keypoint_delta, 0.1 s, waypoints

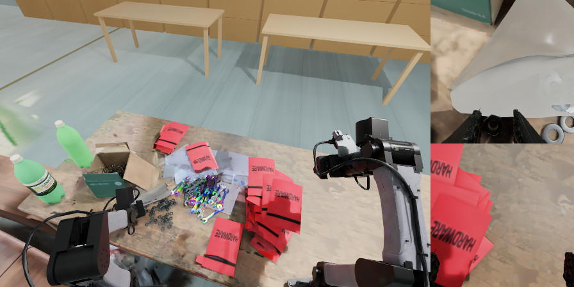R 375 544 415, -4 87 49, 100 1 6, 94. L -353 852 432, -22 81 54, 92 -1 39, 26. Camera 867, 0 71 70, 100 0 0

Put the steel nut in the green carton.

R500500500500500500500500500 L500502499496500502490499496
